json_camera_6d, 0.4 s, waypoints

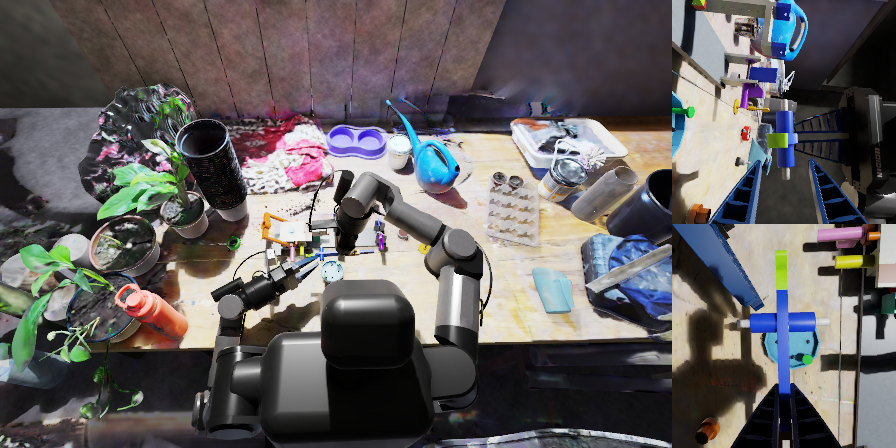R 11 89 1108, -23 61 76, -6 -79 61, 8. L -66 119 1096, 83 -46 32, -3 -61 -79, 35. Camera 1154, 1 -51 -86
{"right": {"position": [0.011, 0.089, 1.108], "rotation": [-0.972, -0.095, -0.214, -0.058, -0.788, 0.613], "gripper": 0.008}, "left": {"position": [-0.066, 0.119, 1.096], "rotation": [-0.559, -0.644, 0.523, -0.030, -0.614, -0.789], "gripper": 0.035}}

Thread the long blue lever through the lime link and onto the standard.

{"right": {"position": [0.011, 0.089, 1.108], "rotation": [-0.972, -0.096, -0.214, -0.057, -0.789, 0.612], "gripper": 0.000}, "left": {"position": [-0.018, 0.094, 1.113], "rotation": [-0.553, -0.648, 0.524, -0.034, -0.611, -0.791], "gripper": 0.036}}
